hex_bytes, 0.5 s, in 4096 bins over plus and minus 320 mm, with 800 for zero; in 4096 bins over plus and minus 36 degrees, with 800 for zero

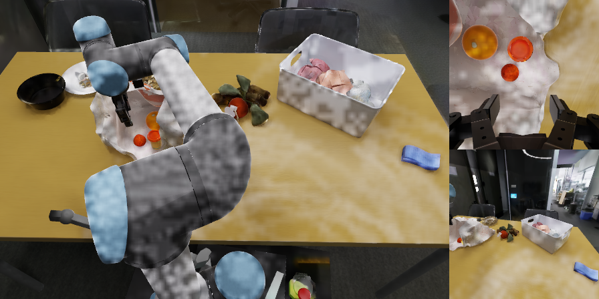R -298 662 658, 2 100 4, 27 3 -96, 58. Camera 852, 0 78 62, 100 1 0

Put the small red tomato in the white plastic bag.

8038217BF80080080050B
